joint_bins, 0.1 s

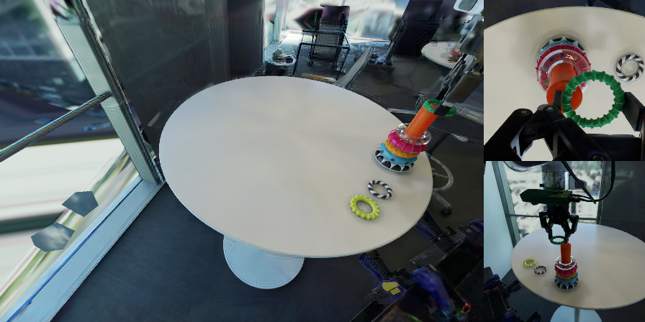R joints -2 -14 -13 -142 -3 127 -37, 429 -112 212, -1 1 -100, -44 90 1, 64. Camera 279 502 464, 61 -34 -72, -48 -88 1

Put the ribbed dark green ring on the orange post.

128 129 127 128 128 128 127 71
